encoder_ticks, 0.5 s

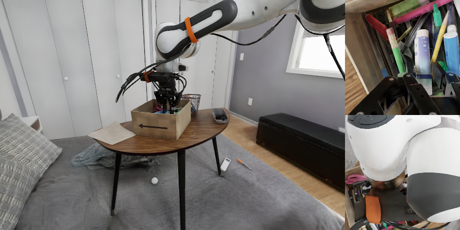R joints 14 34 9 -79 -5 110 92, 667 251 80, 0 0 -100, 93 38 -1, 34. Camera 32 611 298, 82 -49 -30, -52 -85 -3
2210,2435,2146,1154,1988,3302,3095,34

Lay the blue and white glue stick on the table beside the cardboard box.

2212,2433,2144,1152,1989,3302,3095,0
